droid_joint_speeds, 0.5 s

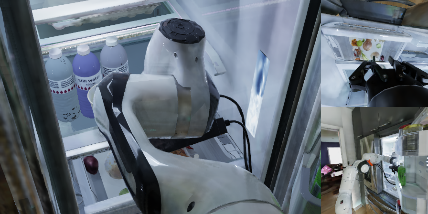R joints -17 18 12 -82 6 114 -19, 715 -52 275, 25 12 -96, -19 98 7, 53. Camera 116 82 950, 71 -19 -68, -27 -96 -1

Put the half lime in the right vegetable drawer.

[-0.01, 0.00, 0.01, 0.00, 0.00, 0.00, 0.00, 0.40]
